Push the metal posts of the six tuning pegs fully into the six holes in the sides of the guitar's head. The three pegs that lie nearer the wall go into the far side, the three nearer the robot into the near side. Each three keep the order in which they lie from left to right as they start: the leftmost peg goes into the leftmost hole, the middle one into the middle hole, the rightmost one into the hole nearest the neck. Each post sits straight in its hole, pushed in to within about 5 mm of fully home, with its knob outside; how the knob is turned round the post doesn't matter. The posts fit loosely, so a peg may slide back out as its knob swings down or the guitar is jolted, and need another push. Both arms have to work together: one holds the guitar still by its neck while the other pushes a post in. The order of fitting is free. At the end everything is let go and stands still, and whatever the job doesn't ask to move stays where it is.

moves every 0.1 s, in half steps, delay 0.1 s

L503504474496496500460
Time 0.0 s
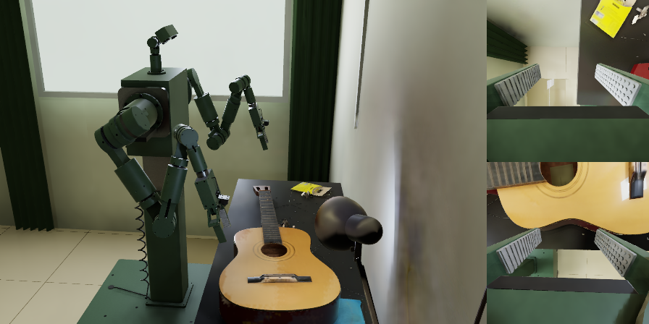C520 R485685590531595497488501401087e435672589 L528682808531595500493502400086e472667816

L506508447490490501460
L509512417484482504460
L513514394480478504468
L514514386476474505487
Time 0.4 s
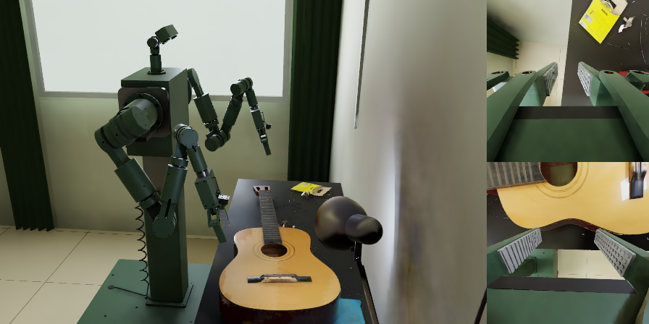C520 R485685590531595497488501401087e435672589 L530685790530595493505491401026e471667805

L512516386473472509500
L512514386473472511500
L512514390473468511500
L510514390471468511500
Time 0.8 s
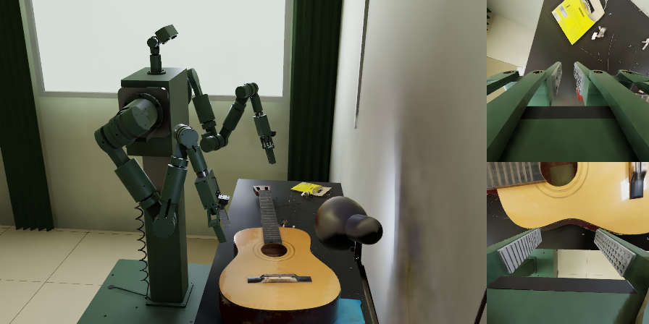C520 R485685590531595497488501401087e435672589 L533688765527594480530472409022e469666788

L509516392471468515500
L511516392472468517500
L511514392472468517500
L509514394472468521500
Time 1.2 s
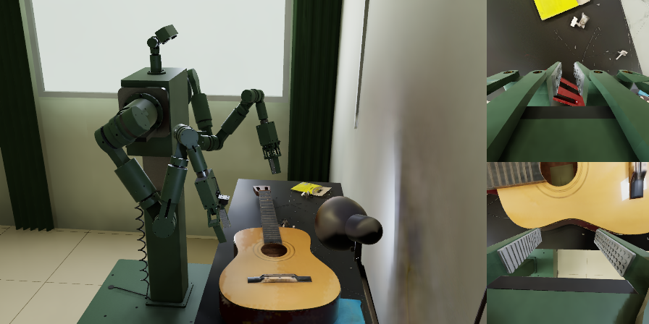C520 R485685590531595497488501401087e435672589 L536691741523591465555458428022e464664774

L509514394472468523500e493490477
L511512394474468523500e499494490
L511516398476470523500
L511514394474472523500
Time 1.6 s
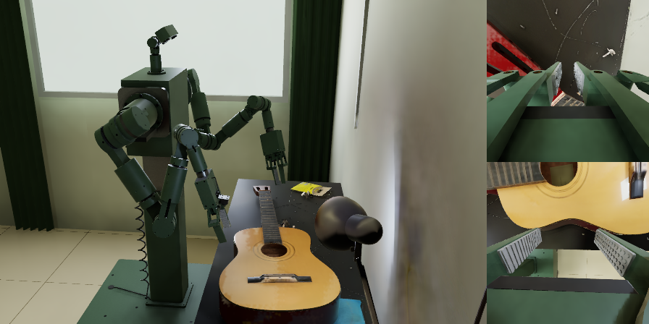C520 R485685590531595497488501401087e435672589 L539694717518585451578458454022e462660767

L511514392475472525500e504486483
L511514392477474527500e516488496
L513516394481476526500
L512514390481478526500
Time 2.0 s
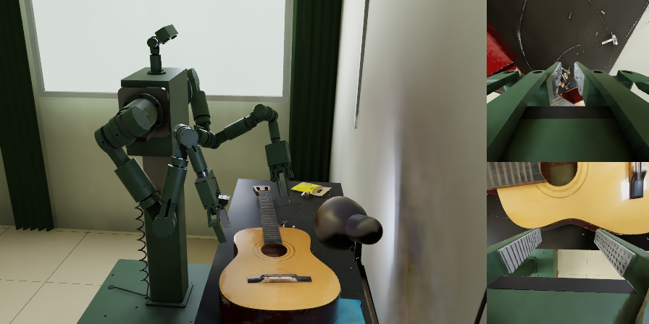C520 R485685590531595497488501401087e435672589 L542697693513578439593468479022e463657763

L512512388481480526500e528474495
Re500500500 L508506439490488515500e526496517
L506510447493490511500
L512516408488486517500
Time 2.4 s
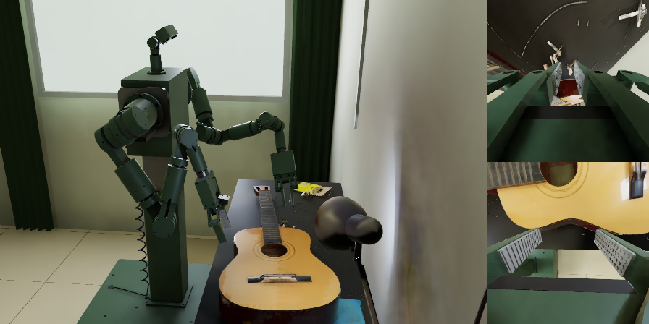C520 R485685590531595497488501401087e435672589 L544699676510573433598480492022e468652761

L508518423493492513500e541470506
L505520451499496506500e538482516
L504516481
L502504498
